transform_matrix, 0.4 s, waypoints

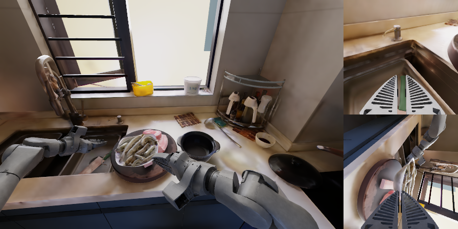R 396 78 155, 63 66 -40, 16 40 90, 5. L 661 431 -21, 73 -32 -60, -40 -92 0, 19. Base. Camera 46 23 580, 84 -1 -54, 0 -100 1
right matrix: -0.761 0.156 0.629 0.396 0.631 0.402 0.663 0.078 -0.149 0.902 -0.405 0.155; gripper: 0.005
left matrix: 0.550 -0.403 0.731 0.661 -0.241 -0.915 -0.324 0.431 0.799 0.002 -0.601 -0.021; gripper: 0.019
base: 0.000 0.000 0.000

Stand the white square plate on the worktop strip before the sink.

right matrix: -0.773 0.157 0.615 0.392 0.618 0.407 0.673 0.086 -0.145 0.900 -0.411 0.155; gripper: 0.000
left gripper: 0.020
